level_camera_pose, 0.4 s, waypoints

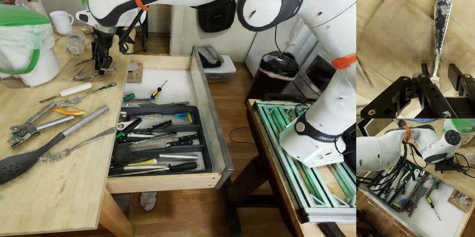R -298 433 629, -31 94 -15, 62 8 -78, 30. Camera 457, 6 75 66, 100 -7 0
R425608407469594485562508422030

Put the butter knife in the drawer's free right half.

R425610407468594486561510422030
